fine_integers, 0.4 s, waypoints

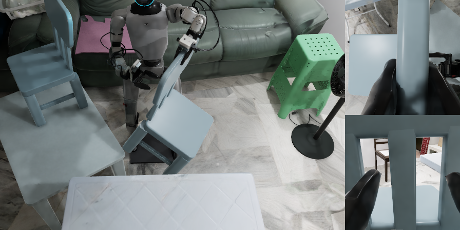R 309 22 916, 50 86 6, 86 -50 4, 72. L 369 133 1106, 43 -44 -78, -47 -85 22, 23. Camera 1338 34 2011, -61 5 -79, 4 100 3
30902,2179,91581,-15238,-9167,-16518,7220,36942,13348,110639,26071,-5766,7785,2346

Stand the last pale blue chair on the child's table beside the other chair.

36208,13462,92092,-14692,-10008,-16704,7278,36942,13347,110638,26071,-5767,7785,0
